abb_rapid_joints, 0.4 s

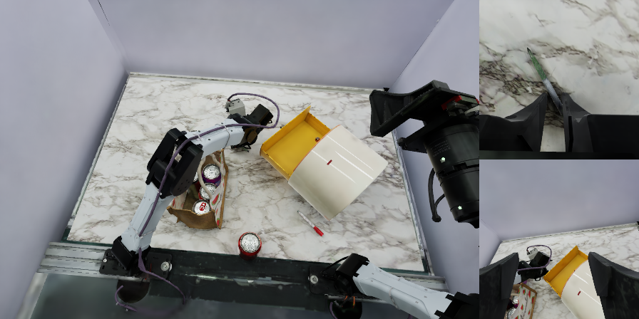R joints 45 56 105 -47 39 14, 218 -235 542, 99 10 2, 10 -96 -28, 90. L joints -37 137 108 -39 -38 -57, 463 50 18, 61 30 -74, 44 -90 0, 21. Camera -83 5 855, 48 2 -88, 8 -100 2
T_ROB_R: MoveAbsJ [45.4,55.6,105.4,-47.0,39.3,14.5], vmax, fine, tool0;
T_ROB_R: g_MoveTo 90.4;
T_ROB_L: MoveAbsJ [-37.4,136.8,107.7,-39.0,-37.6,-56.8], vmax, fine, tool0;
T_ROB_L: g_MoveTo 20.6;

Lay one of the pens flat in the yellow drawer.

T_ROB_L: MoveAbsJ [-37.4,137.2,107.9,-39.8,-37.4,-56.9], vmax, fine, tool0;
T_ROB_L: g_MoveTo 3.8;
